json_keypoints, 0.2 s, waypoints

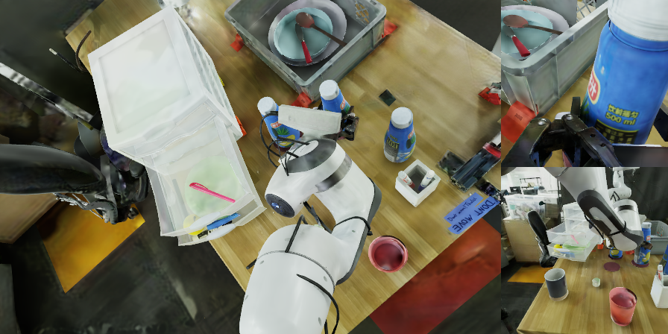R 877 -82 119, 85 -22 -49, -23 -97 3, 66. Camera 467 -203 979, 26 35 -90, 11 -94 -33
{"arm": {"points": [775.1, -56.1, 177.7, 886.5, -40.3, 118.0, 866.8, -123.5, 120.6]}}

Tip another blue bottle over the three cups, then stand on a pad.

{"arm": {"points": [781.1, -52.6, 164.6, 888.4, -54.7, 106.1, 877.6, -99.6, 106.3]}}
